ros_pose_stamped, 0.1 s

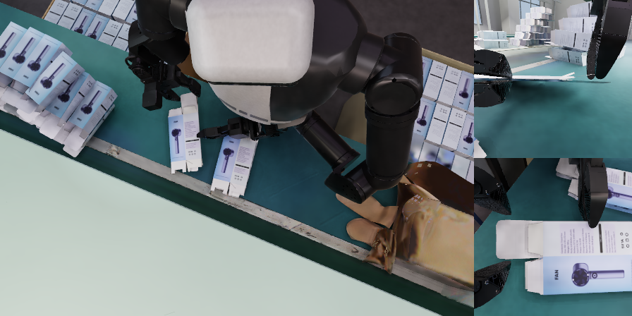R 22 -235 54, -5 37 -93, 40 -84 -36, 70. L 130 -148 49, 42 -83 -36, -22 29 -93, 2. Camera 322 58 1015, -17 -6 -98, -38 93 0
right_pose: {position: {x: 0.0220, y: -0.2353, z: 0.0544}, orientation: {x: -0.960, y: -0.204, z: -0.014, w: 0.191}}
right_gripper: {position: 0.0702}
left_pose: {position: {x: 0.1302, y: -0.1483, z: 0.0495}, orientation: {x: -0.220, y: 0.794, z: -0.555, w: 0.112}}
left_gripper: {position: 0.0022}

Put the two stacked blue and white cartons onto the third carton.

right_pose: {position: {x: 0.0242, y: -0.2612, z: 0.0817}, orientation: {x: -0.961, y: -0.205, z: -0.014, w: 0.187}}
right_gripper: {position: 0.0704}
left_pose: {position: {x: 0.1316, y: -0.1361, z: 0.0600}, orientation: {x: -0.218, y: 0.796, z: -0.554, w: 0.112}}
left_gripper: {position: 0.0000}
